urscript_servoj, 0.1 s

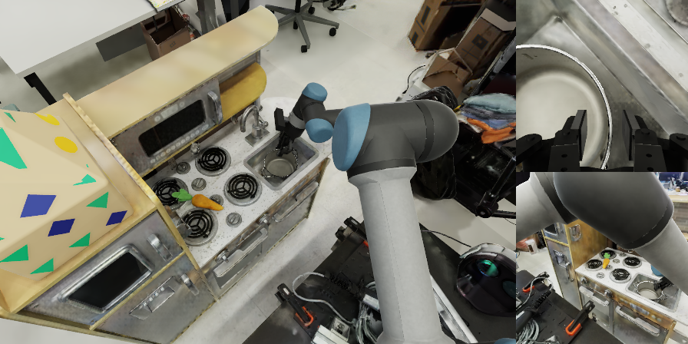R joints -213 -20 65 -131 -69 -85, 759 -234 61, 15 33 -93, 79 -61 -9, 28. Camera 270 288 1006, 41 -35 -84, -64 -77 0
servoj([-3.7239, -0.3577, 1.1375, -2.2869, -1.2116, -1.4917])
rq_move(172)

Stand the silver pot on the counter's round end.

servoj([-3.7196, -0.3378, 1.1236, -2.2958, -1.2165, -1.4804])
rq_move(255)
